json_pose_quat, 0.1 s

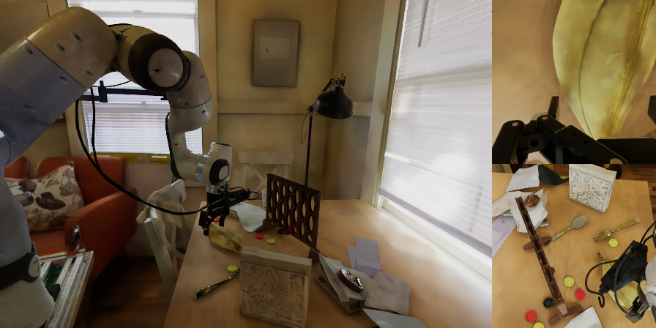R 489 323 28, -7 6 -100, -83 -56 3, 88. Camera 264 -523 496, 38 90 -23, 92 -39 1
{"arm": {"position": [0.489, 0.323, 0.028], "rotation": [0.011, -0.881, 0.471, 0.048], "gripper": 0.088}}

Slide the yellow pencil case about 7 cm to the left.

{"arm": {"position": [0.493, 0.327, 0.016], "rotation": [0.020, -0.875, 0.482, 0.037], "gripper": 0.087}}
